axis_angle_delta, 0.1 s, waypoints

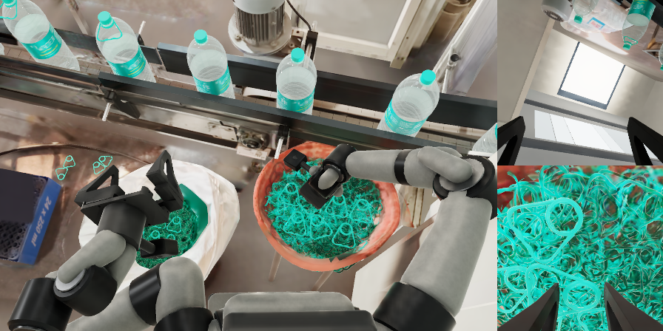R 341 -111 61, 7 11 -99, 71 -70 -3, 38. L 235 212 536, 94 -7 -34, -6 93 -37, 89. Camera -20 50 1138, 38 0 -92, -3 -100 -2

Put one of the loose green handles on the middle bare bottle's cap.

right position: 2.0 -0.1 11.0; rotation: -0.38 -0.74 -0.56 1.1; gripper: 1.8
